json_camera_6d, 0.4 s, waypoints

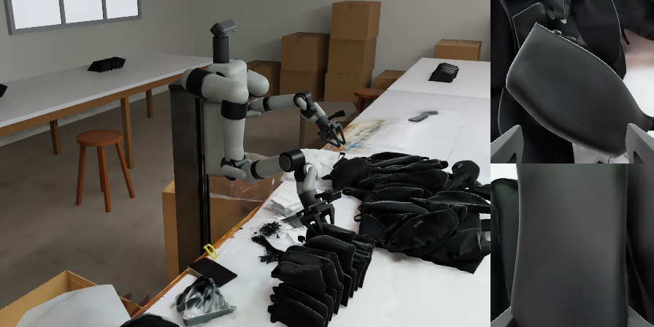R 240 206 1548, 41 89 -20, -76 22 -61, 44. L 395 -83 2167, 61 78 -15, -50 23 -84, 58. Base. Camera 861, 0 -94 -34
{"right": {"position": [0.240, 0.206, 1.548], "rotation": [0.498, -0.399, -0.770, -0.764, 0.218, -0.607], "gripper": 0.044}, "left": {"position": [0.395, -0.083, 2.167], "rotation": [0.615, -0.585, -0.529, -0.497, 0.232, -0.836], "gripper": 0.058}, "base": [0.000, 0.000, 0.000]}

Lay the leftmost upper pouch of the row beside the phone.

{"right": {"position": [0.235, 0.197, 1.551], "rotation": [0.495, -0.393, -0.775, -0.769, 0.218, -0.601], "gripper": 0.000}, "left": {"position": [0.394, -0.083, 2.166], "rotation": [0.618, -0.583, -0.527, -0.496, 0.231, -0.837], "gripper": 0.060}, "base": [0.000, 0.000, 0.000]}
